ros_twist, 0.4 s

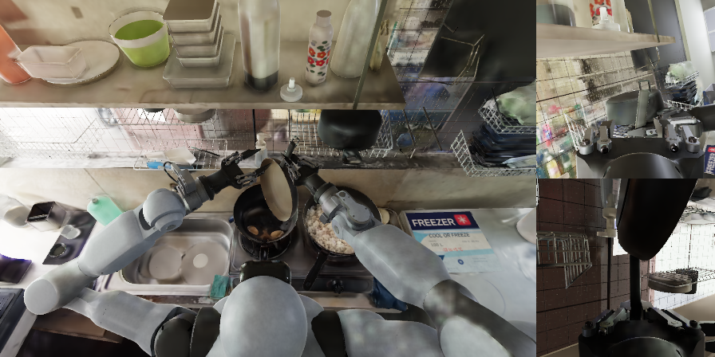R 469 -47 620, 80 60 5, -60 80 -3, 14. L 411 15 661, 59 -81 1, -79 -58 -21, 56. Camera -98 -18 1174, 64 3 -76, 2 -100 -2

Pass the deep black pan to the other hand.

right_twist: {linear: {x: 0.002, y: 0.005, z: 0.001}, angular: {x: 0.00, y: 0.00, z: 0.00}}
right_gripper: {position: 0.000}
left_twist: {linear: {x: -0.002, y: -0.005, z: 0.001}, angular: {x: 0.00, y: 0.00, z: 0.00}}
left_gripper: {position: 0.056}
